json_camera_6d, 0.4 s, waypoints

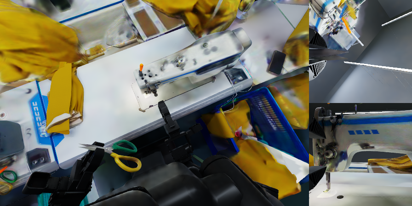R 30 4 586, -40 -90 19, 0 21 98, 50. L -166 137 369, 58 -78 -23, 34 49 -80, 20. Camera 699, 0 -21 -98
{"right": {"position": [0.030, 0.004, 0.586], "rotation": [0.918, -0.388, 0.080, 0.002, 0.206, 0.979], "gripper": 0.050}, "left": {"position": [-0.166, 0.137, 0.369], "rotation": [-0.741, -0.387, -0.549, 0.342, 0.487, -0.804], "gripper": 0.020}}

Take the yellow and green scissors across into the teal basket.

{"right": {"position": [0.029, 0.005, 0.587], "rotation": [0.915, -0.397, 0.070, 0.013, 0.203, 0.979], "gripper": 0.050}, "left": {"position": [-0.202, 0.164, 0.450], "rotation": [-0.626, -0.475, -0.618, 0.471, 0.402, -0.785], "gripper": 0.000}}
